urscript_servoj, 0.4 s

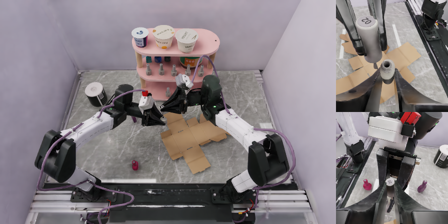R joints 26 85 61 26 -73 0, 263 2 308, -16 99 1, 99 16 3, 13. L joints -29 86 56 5 70 22, 252 2 224, -17 -98 -14, -99 17 1, 19. Camera -187 -25 966, 54 1 -84, 1 -100 0
servoj([0.4459, 1.4885, 1.0673, 0.4490, -1.2728, 0.0043]) # right
rq_move(217) # right
servoj([-0.5033, 1.5060, 0.9853, 0.0914, 1.2167, 0.3876]) # left
rq_move(199) # left

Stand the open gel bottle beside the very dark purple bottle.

servoj([0.4497, 1.4603, 1.1167, 0.3215, -1.2833, 0.0005]) # right
rq_move(255) # right
servoj([-0.5023, 1.5060, 0.9854, 0.0817, 1.2252, 0.3894]) # left
rq_move(255) # left
